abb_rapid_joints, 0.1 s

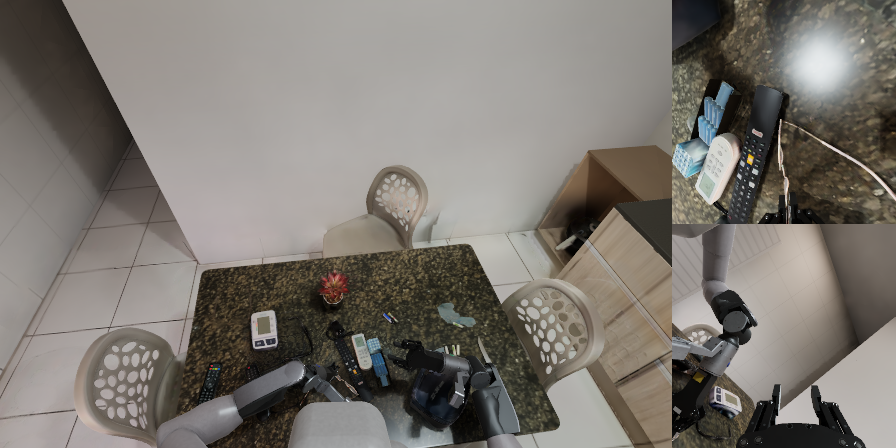R joints -10 42 3 -97 41 -62 66, 331 -159 286, 16 93 33, 50 -37 78, 35. L joints -43 40 73 -113 36 19 -62, 364 12 27, 29 -35 -89, -60 66 -46, 5. Camera -45 23 1224, 68 -3 -73, -5 -100 0
T_ROB_R: MoveAbsJ [-9.7,41.7,2.6,-96.7,41.2,-62.1,65.9], vmax, fine, tool0;
T_ROB_R: g_MoveTo 35.1;
T_ROB_L: MoveAbsJ [-43.0,40.3,72.9,-113.0,35.9,18.5,-62.2], vmax, fine, tool0;
T_ROB_L: g_MoveTo 4.6;

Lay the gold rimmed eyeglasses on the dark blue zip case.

T_ROB_R: g_MoveTo 34.1;
T_ROB_L: MoveAbsJ [-43.5,40.4,72.6,-113.6,35.5,18.8,-63.0], vmax, fine, tool0;
T_ROB_L: g_MoveTo 0.0;
